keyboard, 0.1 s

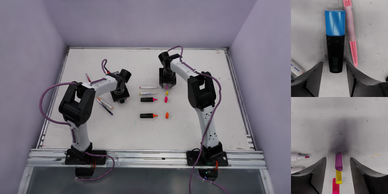R 129 930 581, 1 98 19, 100 -1 -1, 45. L -147 933 493, -14 94 31, 93 2 38, 42. Camera 954, 0 88 48, 100 0 0

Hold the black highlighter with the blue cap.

R> f1 L> x1
